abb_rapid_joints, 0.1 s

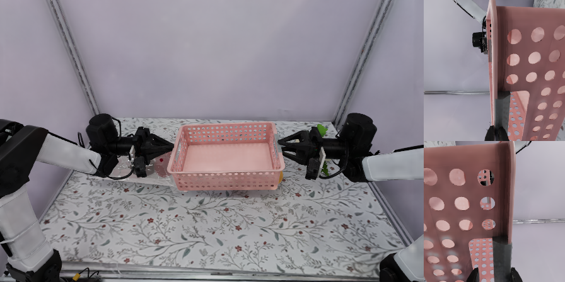R joints 11 89 39 50 -76 -88, 296 -173 245, 6 100 0, 3 0 100, 26. L joints -16 103 46 62 76 84, 313 139 228, -4 -100 1, -2 -1 -100, 3. Camera -181 6 668, 76 2 -64, 2 -100 -1
T_ROB_R: MoveAbsJ [11.0,89.5,39.0,49.9,-75.8,-88.3], vmax, fine, tool0;
T_ROB_R: g_MoveTo 25.5;
T_ROB_L: MoveAbsJ [-15.5,103.2,45.5,61.7,75.9,84.1], vmax, fine, tool0;
T_ROB_L: g_MoveTo 2.9;

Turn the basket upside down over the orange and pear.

T_ROB_R: MoveAbsJ [11.8,89.5,40.7,48.4,-75.5,-88.7], vmax, fine, tool0;
T_ROB_R: g_MoveTo 0.0;
T_ROB_L: MoveAbsJ [-15.8,103.4,45.4,61.7,75.8,84.0], vmax, fine, tool0;
T_ROB_L: g_MoveTo 0.0;
